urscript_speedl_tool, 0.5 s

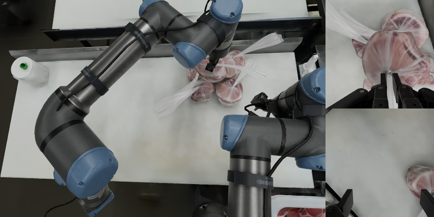R 259 705 128, 0 100 -1, -79 1 61, 87. L 96 740 341, 0 100 0, 42 0 91, 12. Camera 1004, -13 97 23, 99 13 0

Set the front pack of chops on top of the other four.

speedl(in_tool([0.000, 0.000, 0.000, 0.00, 0.00, 0.00]), a=5) # right
rq_move(0) # right
speedl(in_tool([-0.012, 0.008, 0.024, 0.00, 0.00, 0.00]), a=5) # left
rq_move(254) # left
